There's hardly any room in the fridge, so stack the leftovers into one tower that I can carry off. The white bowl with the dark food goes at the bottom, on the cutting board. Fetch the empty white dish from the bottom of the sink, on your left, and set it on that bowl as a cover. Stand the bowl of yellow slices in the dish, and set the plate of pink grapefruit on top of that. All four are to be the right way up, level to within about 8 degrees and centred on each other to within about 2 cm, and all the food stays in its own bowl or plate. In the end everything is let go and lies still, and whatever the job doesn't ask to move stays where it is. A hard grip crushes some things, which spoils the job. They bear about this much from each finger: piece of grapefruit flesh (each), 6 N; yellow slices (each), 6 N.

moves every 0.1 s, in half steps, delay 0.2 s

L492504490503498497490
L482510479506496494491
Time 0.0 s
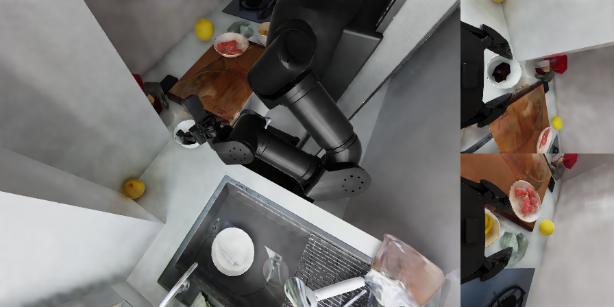C564 R527652532419558513514497599093e596647450 L452653356447556563576499565092e566617291

L465518459511492488472e464504475
L454524446514490485477e452504466
L447528432511490483463
L449526437513490483474
L458518453511492488474
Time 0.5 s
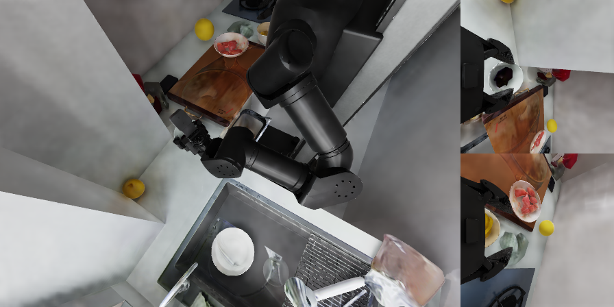C564 R527652532419558513514497599093e596647450 L446657348449556565571485568064e560618287

L469512466510494492485
L484504484505496496491e485496488
L494502494e494492489
L499500498
hold
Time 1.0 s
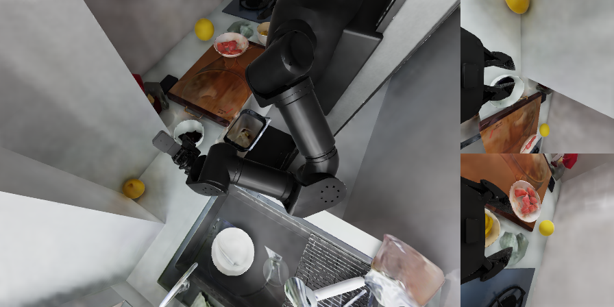C564 R527652532419558513514497599093e596647450 L439661339450555567566474571034e552621285

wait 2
L496512508
L494526513
L493538523
L490542527
L491540529502502499493
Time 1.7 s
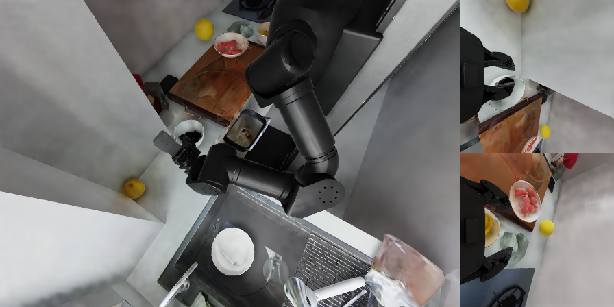C564 R527652532419558513514497599093e596647450 L438664340450555566566474571034e551621285

L492538526502502499493
L493532523500500500491e487504498
L493528522500500500495e486502496
L499518515501502497473
L502508506501500497475
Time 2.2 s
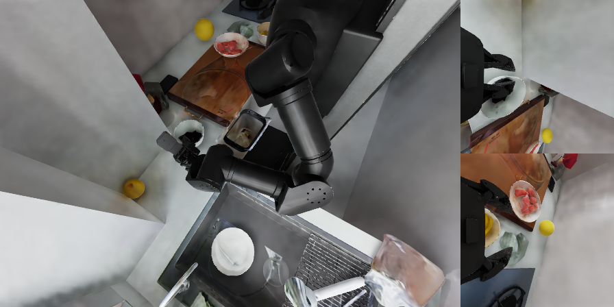C564 R527652532419558513514497599093e596647450 L435673345449555566565475571027e549624286

L501500502500500500484
L500500500500500500494
L500502500500500500494
L500502500500500500494
hold
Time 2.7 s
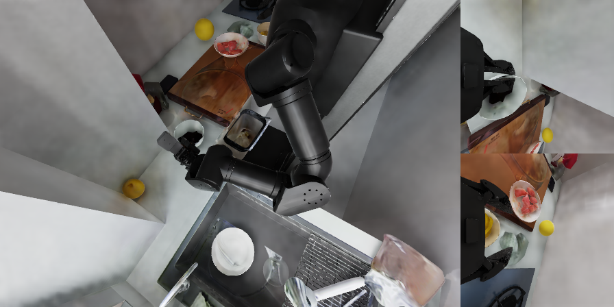C564 R527652532419558513514497599093e596647450 L435675347450555567566474571007e548624285

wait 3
L504486505
L505472509
L510446522
L509424533501504504493
L510432573501514504494
L508450603499522504494
L512468631501532504494
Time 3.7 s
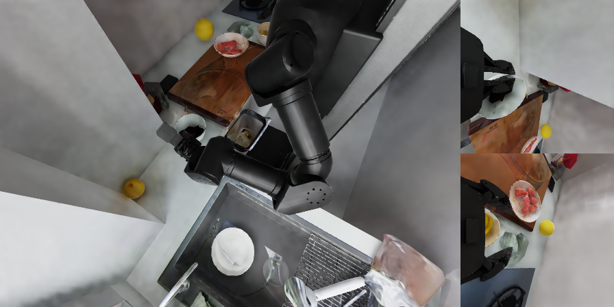C564 R527652532419558513514497599093e596647450 L438666352452556567566473570007e546624286

L513478642503534503494
L514486643503534501494
L514488643503534501494
L513488640501532504494
L514488639501530502494
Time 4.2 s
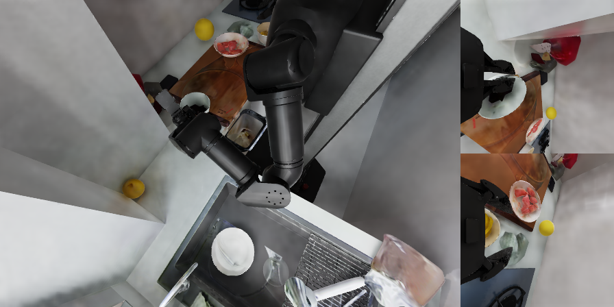C564 R527652532419558513514497599093e596647450 L441662382469556577581474552007e525630288

L516490636503526501494
L512488633503522501494
L512494625503516501494
L510492626503514501494
L510494621503510501494
